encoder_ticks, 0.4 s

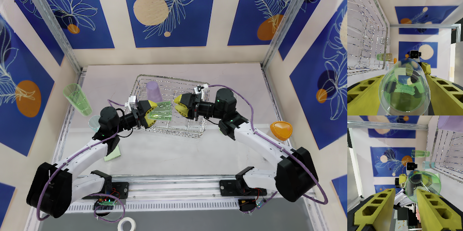R joints 30 69 44 21 -44 86, 260 -19 295, 27 96 -6, 0 -6 -100, 39. L joints -22 63 26 37 43 -89, 259 69 251, 41 -91 -1, 1 -1 100, 74. Camera -191 -7 950, 52 0 -85, -2 -100 -1
2394,2833,2544,2283,1547,3031,39,1793,2765,2344,2465,2542,1033,74

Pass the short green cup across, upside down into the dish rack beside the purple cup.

2209,2748,2500,2203,1370,2995,81,1827,2780,2452,2170,2599,1238,33
